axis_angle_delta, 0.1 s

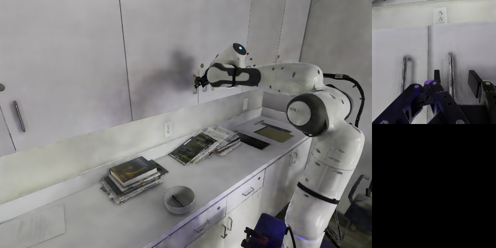R 630 -333 606, 73 -32 -61, 40 92 0, 44. Camera 46 676 859, 52 -77 -38, -83 -56 0

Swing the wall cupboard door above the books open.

position: 0.1 0.0 -0.1; rotation: -0.14 0.42 0.90 0.5; gripper: 4.4
